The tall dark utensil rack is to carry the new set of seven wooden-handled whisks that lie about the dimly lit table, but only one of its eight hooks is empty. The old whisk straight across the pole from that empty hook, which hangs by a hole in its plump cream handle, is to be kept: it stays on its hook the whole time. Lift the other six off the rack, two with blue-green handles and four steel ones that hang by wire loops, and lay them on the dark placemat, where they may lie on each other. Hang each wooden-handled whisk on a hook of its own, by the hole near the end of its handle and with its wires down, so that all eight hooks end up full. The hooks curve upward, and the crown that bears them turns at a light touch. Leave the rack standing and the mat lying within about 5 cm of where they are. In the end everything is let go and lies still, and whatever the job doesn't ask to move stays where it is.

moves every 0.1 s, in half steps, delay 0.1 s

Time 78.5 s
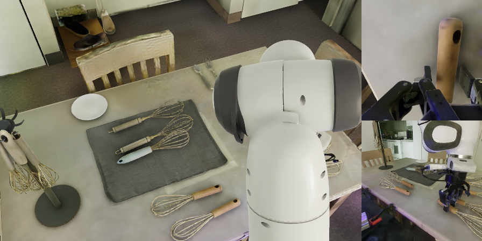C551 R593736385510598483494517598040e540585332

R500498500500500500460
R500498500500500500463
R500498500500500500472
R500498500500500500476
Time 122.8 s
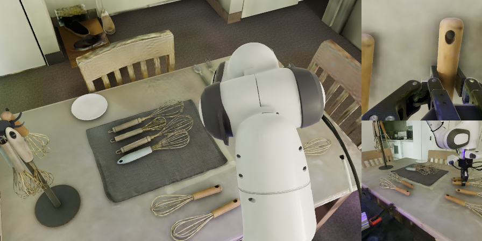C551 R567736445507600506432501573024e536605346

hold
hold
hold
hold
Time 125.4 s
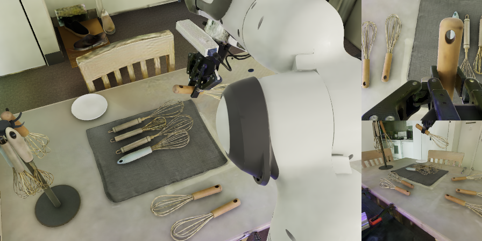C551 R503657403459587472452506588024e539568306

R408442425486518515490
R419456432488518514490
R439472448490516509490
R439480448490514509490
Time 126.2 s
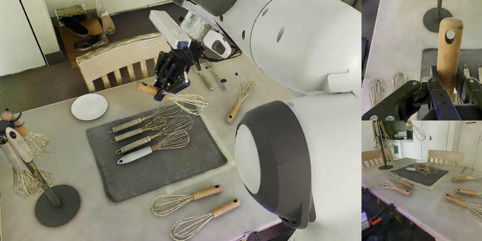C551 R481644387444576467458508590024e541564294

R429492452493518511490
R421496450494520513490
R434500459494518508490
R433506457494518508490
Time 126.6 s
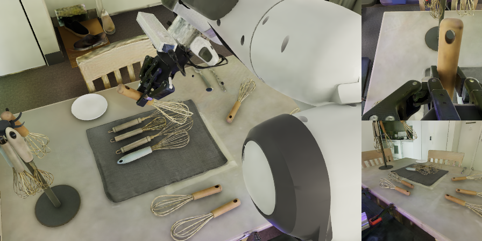C551 R471641380438571466460509591024e542563290

R431506455494518508490
R421508450493520511490
R436510460494518508490
R434510459494520508490
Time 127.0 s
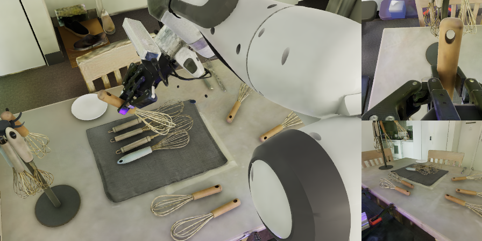C551 R461640373433566466463510592024e543562286

R432510459493520511490
R422510454493520511490
R437512462494518508490
R434512465494518506490
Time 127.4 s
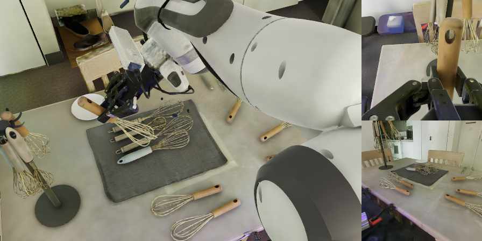C551 R449640366427559467465510593024e543562283

R428512467492520509490
R422510467492520509490
R434512473494518506490
R443514481494516502490
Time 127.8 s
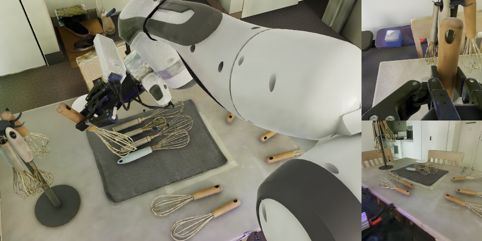C551 R439640361422554468468510594024e543562282

R450514489496514499490
R454514496497514499490
R458516499497512497490
R463518504496512495490
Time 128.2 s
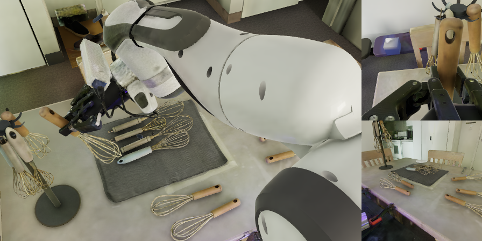C551 R432639358420551469469510595024e542562282

R468520506496512495490
R470520510496512495490
R470518512496512495490
R470518512496512495490
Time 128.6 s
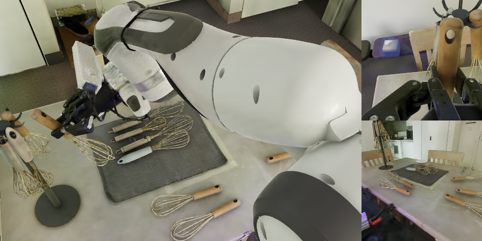C551 R429639357420551469470510595024e541562282

R469518514496510495490
R473516515496510495490
R478516518496510495490
R483516518498512494490
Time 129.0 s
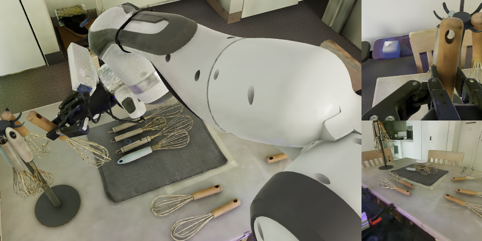C551 R427639356420551469469510595024e540562282

R485516518498512494490
R487516517498510494490
R486514515496510495490
R489514512496508495490
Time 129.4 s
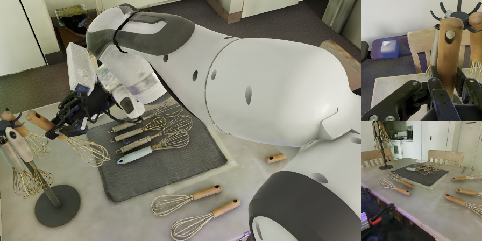C551 R426640357420552471472511595024e540562283

R492510509497506497490
R496506506
R499500504
hold
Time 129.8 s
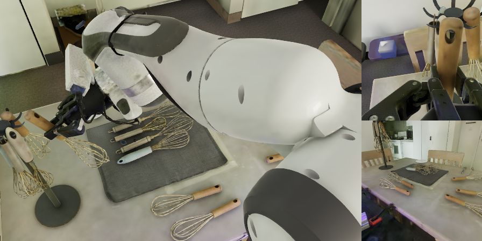C551 R425642358420553472475513596024e539562284

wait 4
R497502497
R492504496500502500490
R491506497
R488508496
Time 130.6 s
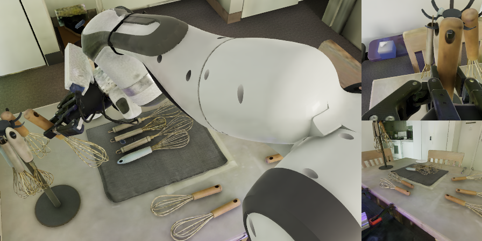C551 R424641359419552472475512596024e539562284

R488510496
R489512497
R489512497
R487512498
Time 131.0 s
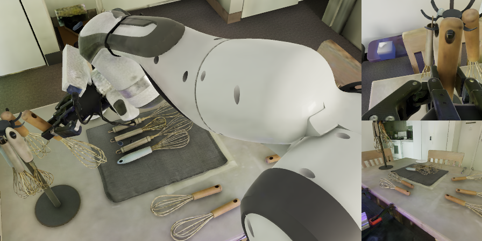C551 R423642358419553473476513596024e538562284

R483514499
R480514498
R479516499
R477516499
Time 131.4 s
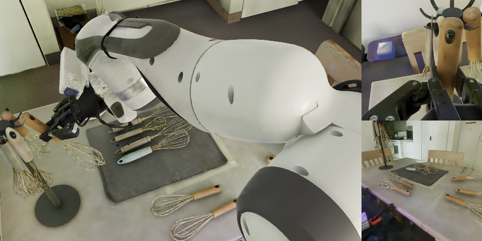C551 R421644358419553473476513596024e537562285

R475516502
R475516502
R477514501
R477512501505498509490
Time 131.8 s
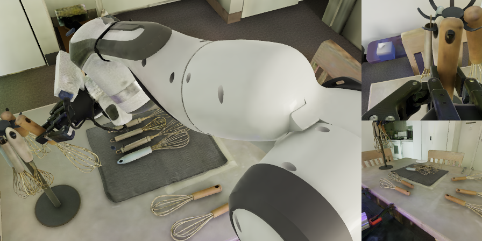C551 R418646358420553473476514596024e535563287

R477510501503498516490
R484510501504498513490
R488512502503498516490
R491508499504496520490
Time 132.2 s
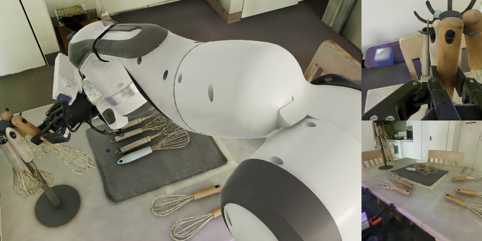C551 R415647358416548473477513596024e534563288

R495504497503496516490
R502504493504496511490
R506502492502494508490
R507498489502494506490
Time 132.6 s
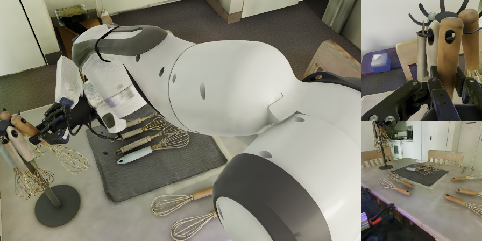C551 R414647359414544474477511597024e532564290

R509500489502494506490
R509500489502494506490
R508500491501496504490
R509500495
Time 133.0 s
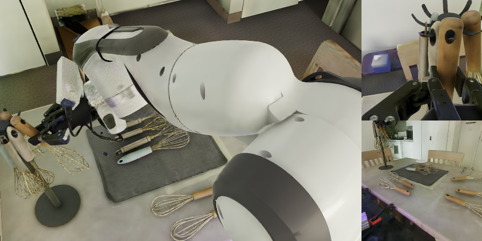C551 R414647358414543473475510596024e532564290

R505500496
R503498497
R503498497
R501496497
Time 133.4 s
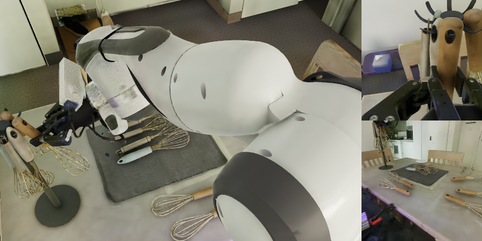C551 R415648358414542473474510596024e533564290

R502496499
R502496499
R502496499
hold
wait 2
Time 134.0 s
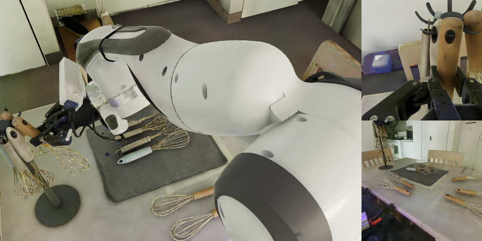C551 R415647358414542473474509596024e533563289

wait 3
R499502496500510500490
R499502492500520500490
R498502488500530500490
R498502482503534497490
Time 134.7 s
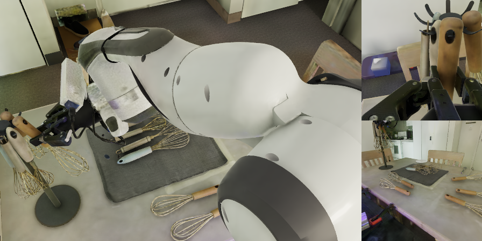C551 R415647358411541478481511597024e534563287

R499502484503524497490
R502502487505514496490
R503502495505508496514
R501504504503506497510
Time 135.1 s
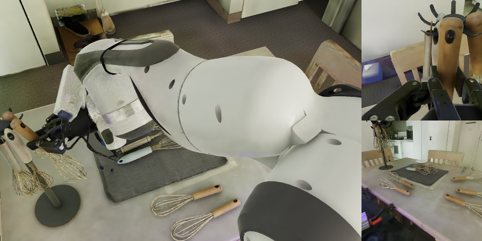C551 R415646355410541485489511599024e537562283

R497506505503506497510
R496508506503504497500
R496508501
R496506499
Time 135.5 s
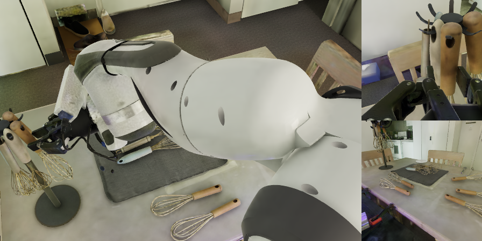C551 R415647356410542487491510599034e537562282

R496504499
hold
hold
hold
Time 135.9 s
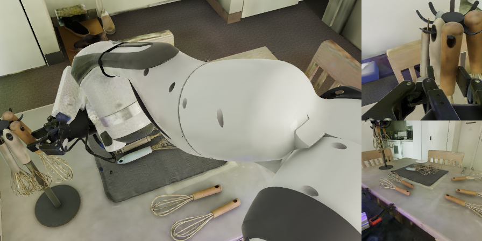C551 R415647355410542488491510599034e537562282

hold
R514498504
R527496504
R547492508
R564486510
R583486504501488497506
R597488494502474493506
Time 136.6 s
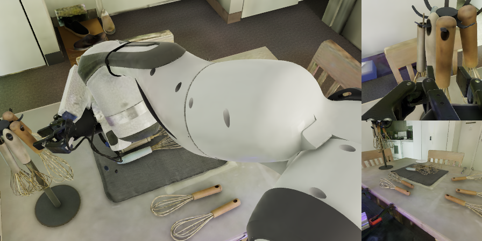C551 R420647358410543489492509599036e539562281

R595494488501460489505
R586500487499452485500
R577508490499446484500
R566512495500444481500
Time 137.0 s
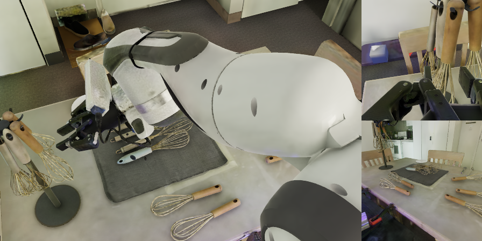C551 R433647355417548473472506596040e542562281

R560520504502444480500
R558528510504444480500
R559534512504442480500
R562536516506440479500
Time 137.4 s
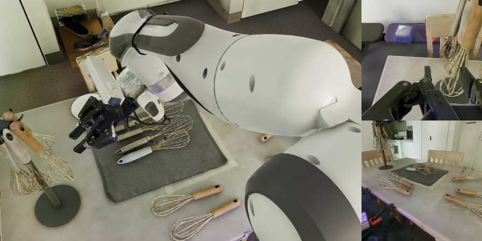C551 R441649354430556455449505586040e539563287

R563538517506440481500
R565538519509440482500
R565538519509442482500
R568538520509442482500
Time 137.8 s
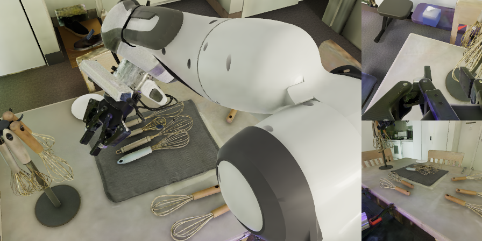C551 R447654354449564443427504569040e534565295

R569538519510442484500
R569538519511442484500
R569538519512442486500
R569536517512440486500
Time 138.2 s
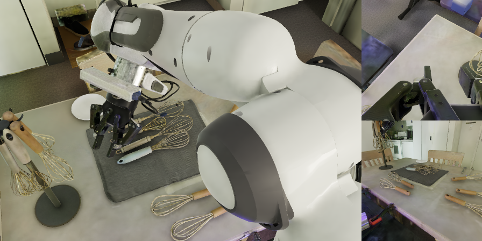C551 R455660356469571437412503547040e530567300

R566534516513440487500
R566534516515440487500
R568534516515442489500
R570532515515442489500
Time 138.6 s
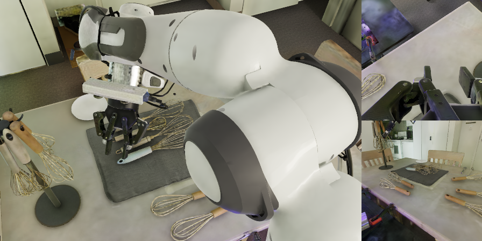C551 R462666357489578438402502520040e527568303

R571532517514444491500
R571532519516444493500
R569534519517444494500
R569538519518444496500
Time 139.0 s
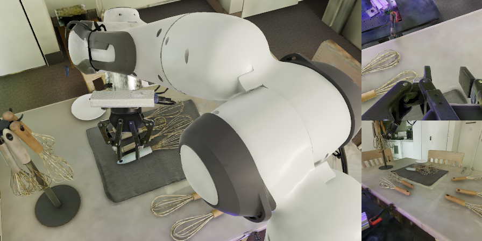C551 R469670358506583444400502493040e526569303

R570540515518444496500
R573538512518446498500
R575534511520446502500
R576530509520446504500
